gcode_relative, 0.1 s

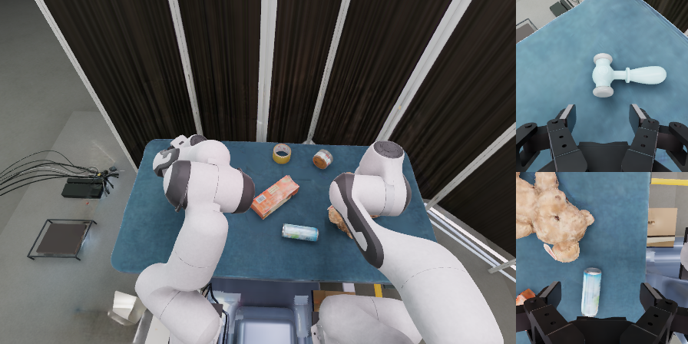R 331 -250 304, 0 -2 -100, -100 -1 0, 85. L 615 429 93, 28 43 -86, 81 -59 -3, 59. Camera -121 48 1141, 57 2 -82, 7 -100 2

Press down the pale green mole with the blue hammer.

T2 G91 G1 X1.7 Y3.0 Z-5.2 A0.0 B0.0 C0.0 S59.3
